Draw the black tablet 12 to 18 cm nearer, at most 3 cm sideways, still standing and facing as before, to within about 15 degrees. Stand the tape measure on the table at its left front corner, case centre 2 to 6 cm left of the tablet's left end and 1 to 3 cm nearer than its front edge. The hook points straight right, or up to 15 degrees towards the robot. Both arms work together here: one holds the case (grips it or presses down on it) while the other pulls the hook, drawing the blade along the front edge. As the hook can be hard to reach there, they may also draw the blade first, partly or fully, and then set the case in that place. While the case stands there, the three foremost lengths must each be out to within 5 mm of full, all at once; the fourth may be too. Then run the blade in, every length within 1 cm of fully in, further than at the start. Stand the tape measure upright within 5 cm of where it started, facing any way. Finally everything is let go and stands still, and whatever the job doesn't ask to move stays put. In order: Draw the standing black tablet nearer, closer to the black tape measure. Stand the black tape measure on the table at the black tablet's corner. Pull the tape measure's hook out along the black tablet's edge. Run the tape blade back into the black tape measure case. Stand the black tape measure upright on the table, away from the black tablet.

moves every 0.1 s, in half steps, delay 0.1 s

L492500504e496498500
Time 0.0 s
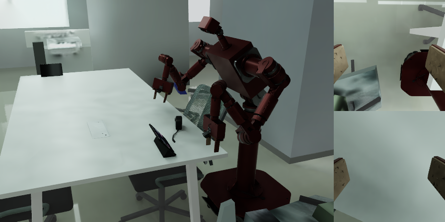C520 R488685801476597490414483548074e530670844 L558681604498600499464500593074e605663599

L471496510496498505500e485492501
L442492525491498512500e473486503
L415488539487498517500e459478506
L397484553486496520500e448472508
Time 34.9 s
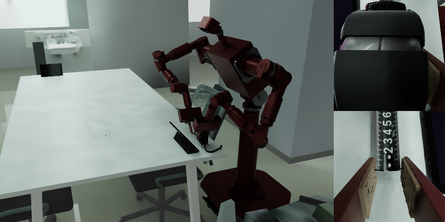C520 R544705704518582446405500468021e493623799 L554697676485587547596500530043e615671607

R504498489 L496498518e491510529
R506498489 L497500520
R506500483 L493500525
R505500487 L494498517
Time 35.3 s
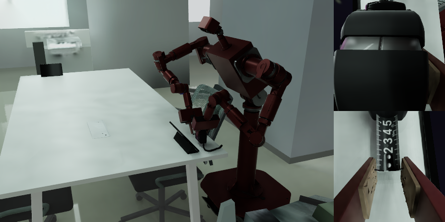C520 R545705701518582446405500468021e494623797 L552697680485587547595500530043e613672611

R505500487 L495498519
R506500483 L493500525
R506500489 L496498518
R501500496500498500514 L498498506e498506516
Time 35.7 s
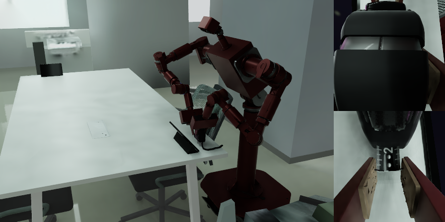C520 R546705698519582446405500468021e495624794 L551697684485587547595500530043e611673614

R501500498500498500514 Le501506513
hold
hold
hold
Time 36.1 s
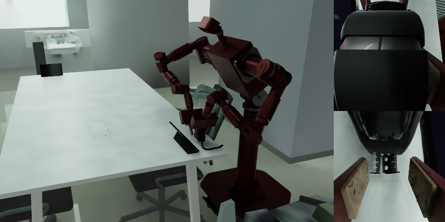C520 R546705698519582446405500468035e495624795 L551697685485587548596500529043e610673615

hold
R496502511
R492502522
R490502526
R494502517
R497502509
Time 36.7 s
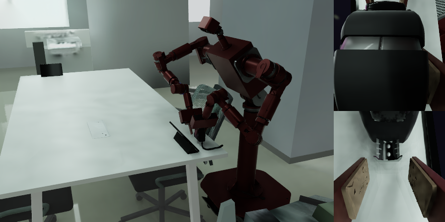C520 R545705702519582446405501467035e494623797 L551697685485587548596500529043e611673616

R497500509 Le501506515
R498500506500500500476 Le501506515
R497500501500500500476
R500500500500500500493
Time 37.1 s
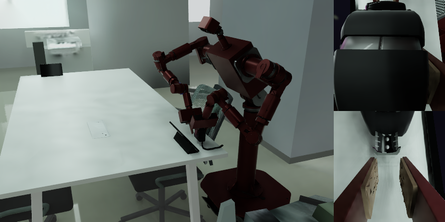C520 R545705703519582446405501467014e493623798 L552697685485587548596500529043e611674617

hold
hold
hold
R504500489
